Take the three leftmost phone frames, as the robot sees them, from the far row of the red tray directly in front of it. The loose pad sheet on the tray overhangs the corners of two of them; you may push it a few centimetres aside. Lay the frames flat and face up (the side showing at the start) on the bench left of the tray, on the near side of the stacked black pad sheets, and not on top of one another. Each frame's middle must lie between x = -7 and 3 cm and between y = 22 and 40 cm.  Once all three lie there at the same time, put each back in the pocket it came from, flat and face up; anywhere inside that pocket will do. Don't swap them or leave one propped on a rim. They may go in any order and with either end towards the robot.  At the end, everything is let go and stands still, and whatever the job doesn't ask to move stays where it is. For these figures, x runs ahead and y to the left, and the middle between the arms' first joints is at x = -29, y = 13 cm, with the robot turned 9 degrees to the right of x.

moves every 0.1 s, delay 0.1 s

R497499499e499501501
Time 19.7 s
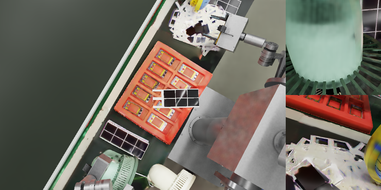C583 R572776365417536544535470589082e691754311 L457745202502600501550498586083e474720166

R491494496499499503500e496503502
R481488491499497507500e492506504
R472483486498495510500e488510507
R465477481497493512500e483513510
R459471476497491514500e479515513
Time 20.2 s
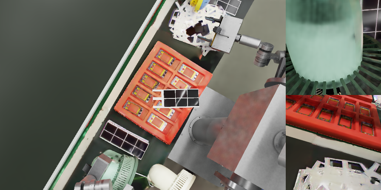C583 R562770360411527538532477592082e686758314 L457745202502600501550498586083e474720166

R455466469497488516500e475516516
R453462462497486517500e471516519
R453458455496484517500e466516521
R456456448496481517500e463514523
R460454440496479516500e459512525
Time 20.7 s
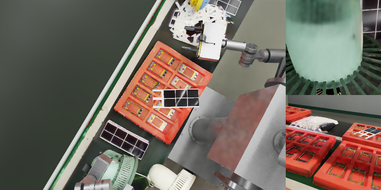C583 R537750338401499510510493599082e670766324 L457745202502600501550498586083e474720166

R466457435497477513500e456509527
R473461430499474512500e454506528
R480468428500473509500e453502528
R487477428502472505500e452497530
R494486428505472503500e451493529
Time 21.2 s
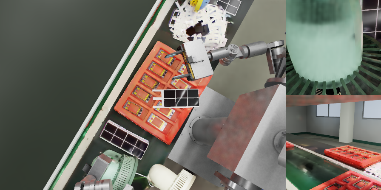C583 R522731299410478463463496593082e646769339 L457745202502600501550498586083e474720166

R499498434506473499500e453488528
R504509440509474495500e453483528
R505520450512477493500e455479527
R506529461514480490500e457476525
R505537473517483488500e459472524
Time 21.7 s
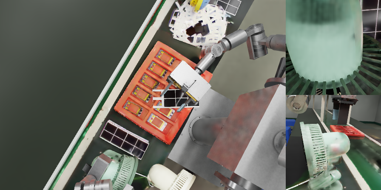C583 R524736266438495421422490562082e620760354 L457745202502600501550498586083e474720166

R503541487518486487500e462470522
R501543499518490486500e466468520
R497543510519494486500e470467518
R495540520520498487500e473468515
R493535527519500488500e477469513
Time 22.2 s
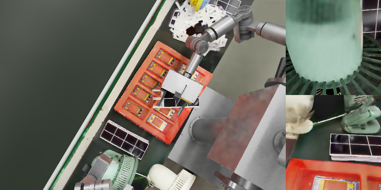C583 R525761265460539417410497543082e601744365 L457745202502600501550498586083e474720166

R491531532517502489500e480470511
R490525535516504491500e484472509
R491519534514505492500e487476507
R492514530512505494500e489479505
R494510525510504495500e491483503
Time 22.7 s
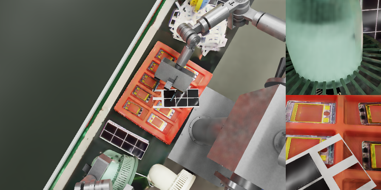C583 R520776283465570437413501549082e592729371 L457745202502600501550498586083e474720166

R495506518507503497500e494488502
R497502508503501499500e497494501
Re499498500
R501500498
R501500498
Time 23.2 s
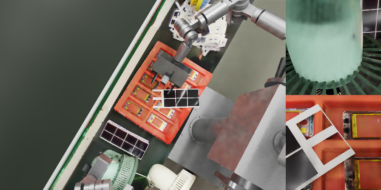C583 R518779291466576445415500553082e590725371 L457745202502600501550498586083e474720166

R501499497
R501499497
R501500497
R501500498
hold
R505513493501501500500e500506496
R517539479e504522489
R528553466e508533484
R526540469499499499500e507526486
R513516485e504512493
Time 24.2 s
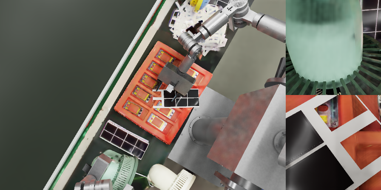C583 R526795282466577447415499553082e592732368 L457745202502600501550498586083e474720166

R503503497
hold
hold
hold
R500501500500500500460
R500502500500500500460
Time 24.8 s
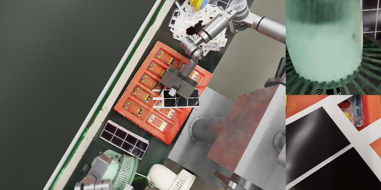C583 R528797280466577446415500553074e593735366 L457745202502600501550498586083e474720166

R500502500500500500474
R500502500500500500491
R500503500e505510496
R500503500e506511495
R501502498
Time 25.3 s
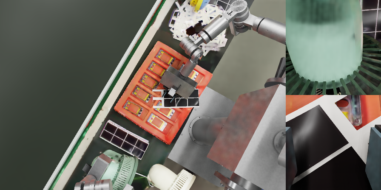C583 R527798280466577446415500553041e594737366 L457745202502600501550498586083e474720166

R500502499
R500502500
R500502500
R500503500
R500503500
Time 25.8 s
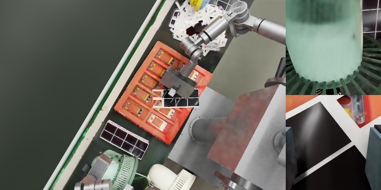C583 R527799280466577446415500553040e595739365 L457745202502600501550498586083e474720166

R500503500e504506497
R500502500e504507497
R500502499
R500500500
R500500500
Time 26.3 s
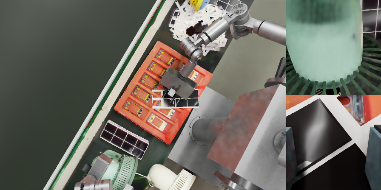C583 R527800279466577445415500553040e596740364 L457745202502600501550498586083e474720166

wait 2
R503501499
R505502497
R508502494
R511500493
R512500492
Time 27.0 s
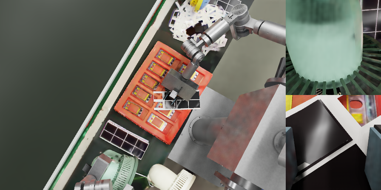C583 R530800277466576445415500553040e596741363 L457745202502600501550498586083e474720166

R511501493
R511500494
R508500495
R503495498
R501489500
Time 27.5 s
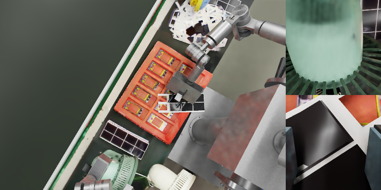C583 R535800274466577445415500552040e597742364 L457745202502600501550498586083e474720166

R494480504
R487472508
R491483505
R497496501
hold
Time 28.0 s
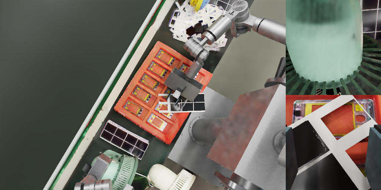C583 R532791276466577446415500553040e596737367 L457745202502600501550498586083e474720166

hold
R502500508e505499506
R510501530e520496522
R519500553e536491536
R523497563e545487540
R522495556e543486534
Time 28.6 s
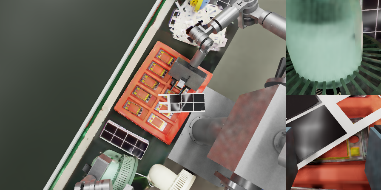C583 R538791292467577445415500552040e604735375 L457745202502600501550498586083e474720166

R515496537e529489521
R505498515e512496508
R500500503
hold
hold
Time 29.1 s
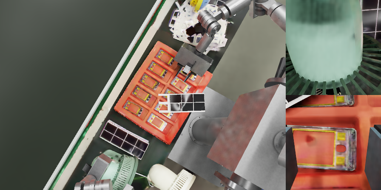C583 R543789305466577446415500553040e616732384 L457745202502600501550498586083e474720165

hold
L499500499e500500498
L496500497502499500500e498499492
L491501494503499501500e497498483
L487500490504499502500e496495474
L483499486506498503500e496493466
L480497482507497503500e497491459
L478494478507496504500e499488454
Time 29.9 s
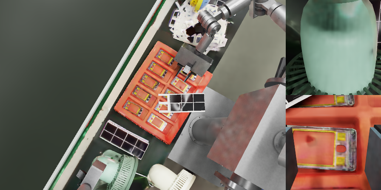C583 R543789305466577446415500553040e616732384 L450745197498600510548492587083e473717152

L476491475508496506500e502484449
L475487472509496507500e506481445
L474482469509496508500e510476443
L475476467509496509500e515471443
L476471465508496511500e520467444
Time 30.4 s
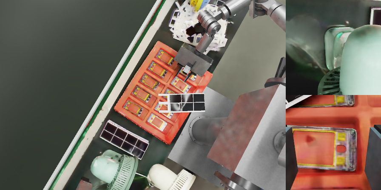C583 R543789305466577446415500553040e616732384 L437737184484595527544482588083e476707124

L478466465508496513500e526464446
L480460464507496513500e531460449
L483455465506496514500e535457455
L486451467506496515500e540456460
L490449468505497516500e543455467
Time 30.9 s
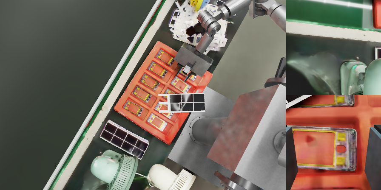C583 R543789305466577446415500553040e616732384 L427715167459582539544480588083e492687098

L493447471503497516500e545455474
L496446475502496516500e545455481
L499443479502497516500e547458487
L501448481500498515500e544461493
L503451485500498515500e542465497
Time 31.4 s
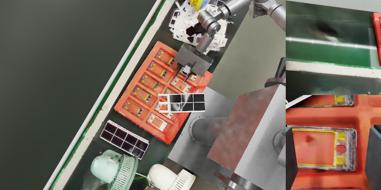C583 R543789305466577446415500553040e616732384 L424685154435563542545488588083e516663087

L505454488500497514500e539468501
L506460491499498512500e534473504
L505466493499499510500e528477506
L505472495499499508500e522482506
L504480497499499506500e516488505
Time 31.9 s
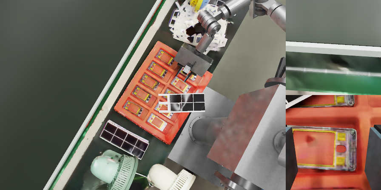C583 R543789305466577446415500553040e616732384 L427663150421546540544499590083e534649088

L502489498500499503500e509493503
L501496499e503497501
hold
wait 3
L498497501500500501500e499498501
L493489504500499504500e498494505
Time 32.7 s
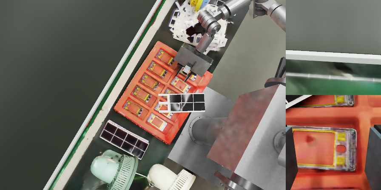C583 R543789305466577446415500553040e616732384 L428658149418543539544502590083e538645089

L487480510500498507500e496489510
L484472519499500510500e494484515
L484467532499503512500e491480520
L487467549499506513500e488478525
L494473569498511513500e483476530
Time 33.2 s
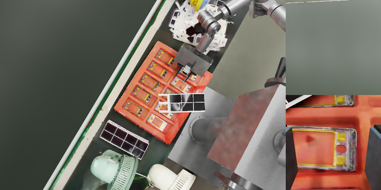C583 R543789305466577446415500553040e616732384 L421643161413527541544509589083e534638097

L505484589497518510500e479477535
L517501605496524506500e475479540
L533520615496529501500e471483543
L550543616493532495500e470486547
L566560607491533490500e467493546
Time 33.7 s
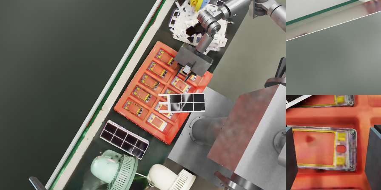C583 R543789305466577446415500553040e616732384 L431641217436520574577520561083e521628117

L579572591490534486500e467500544
L587576572488533483500e468504543
L587573550487529482500e471507539
L581565531488525483500e475510534
L569552515489520485500e480510527
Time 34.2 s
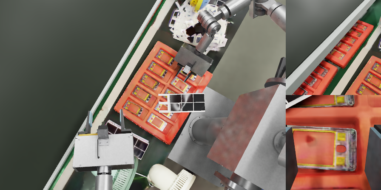C583 R543789305466577446415500553040e616732384 L475679258498546589600499502083e505628138

L551537506491515488500e486508520
L529521502495508493500e491505512
L509508500498502498500e497502503
hold
hold
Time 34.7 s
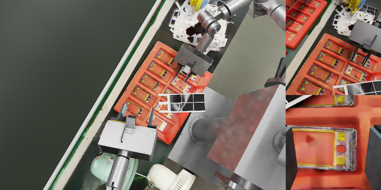C583 R543789305466577446415500553040e616732384 L494692261522554581597483484083e499631147

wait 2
L500502501e499501501
L501508502498502501500e497502506
L503518503495504502500e495504513
L504527504492505503500e493506519
L505535505490506504500e491508524
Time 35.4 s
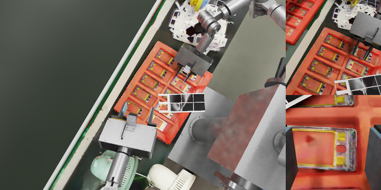C583 R543789305466577446415500553040e616732384 L495698262524559577597485482083e497632151

L506543505488507505500e490511529
L507548504487508505500e489514533
L507552503486510505500e488518536
L507556502486510506500e489522538
L508558502486510507500e490525539
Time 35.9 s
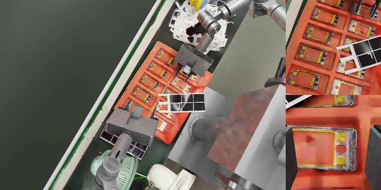C583 R543789305466577446415500553040e616732384 L498723264527578556595488470083e491640167

L509558501486510507500e492528539
L508557502487509507500e494531538
L508555503488509508500e496533537
L509552504490508508500e498534535
L510549505492507507500e501534532
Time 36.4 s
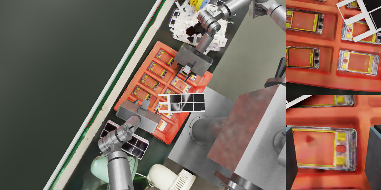C583 R543789305466577446415500553040e616732384 L501754266522593530590493457083e487655188

L510543507493507506500e503534529
L509538507494506506500e504532526
L509533508496504506500e505528521
L509528508498503505500e506525517
L508521507499503503500e505520513
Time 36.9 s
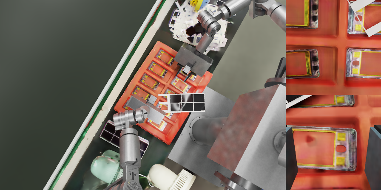C583 R543789305466577446415500553040e616732384 L505775269513598518586498449083e489672202

L507515505499502502500e505514510
L504509503e503508506
L501503501e501504502
hold
hold
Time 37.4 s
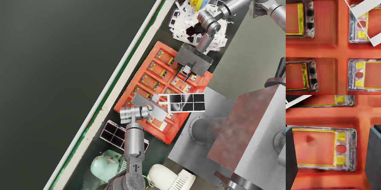C583 R543789305466577446415500553040e616732384 L507781271510598517585500447083e490677205

hold
hold
L500500500500500501460
L500500500500500501460
L501500500500500500473
L500500500500500500491
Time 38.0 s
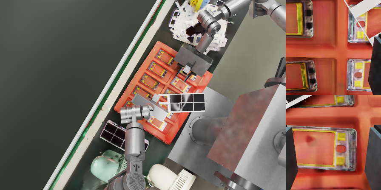C583 R543789305466577446415500553040e616732384 L508781271510598516585500447047e490677206

hold
hold
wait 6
L498505504e501506503
L494519512e505520510
L492533518499499500500e509535516
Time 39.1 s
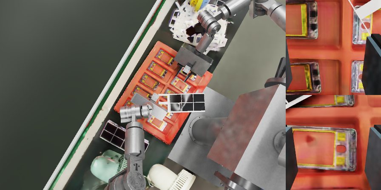C583 R543789305466577446415500553040e616732384 L506783273509598517585501447041e491680207

L493539520e513542517
L497535517e514538514
L499523510500501499500e509525508
L501509504e504509503
hold
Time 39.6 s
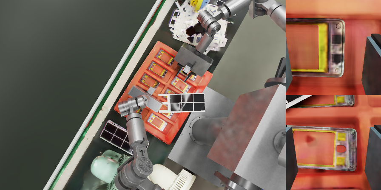C583 R543789305466577446415500553040e616732384 L503798281510598516585500447041e496696214

hold
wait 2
L501505500e501503500
L503514500e503510502
L505516500500501500500e504511502
L503508500e502506501
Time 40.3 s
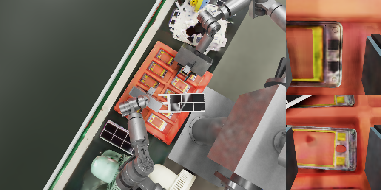C583 R543789305466577446415500553040e616732384 L504802281510598516585500447041e497699214

hold
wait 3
L500501500
L500502500
L501502500
L500502499
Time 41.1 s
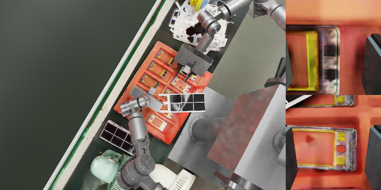C583 R543789305466577446415500553040e616732384 L504804281510598516584500446041e498700215

L500502500
L500502500
L499502500
L500503500
L500503500
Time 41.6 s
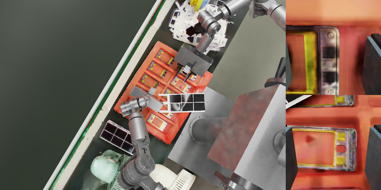C583 R543789305466577446415500553040e616732384 L504805281510598516584500446041e498701215

L500502500
L500502500
L500503500
L500503500e498507497
L500502500e498507497
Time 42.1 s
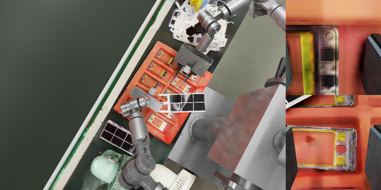C583 R543789305466577446415500553040e616732384 L504806281510598516584500446041e498702215

L500500500
L500500500
hold
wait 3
L500500500500500500471
L500500500500500500471
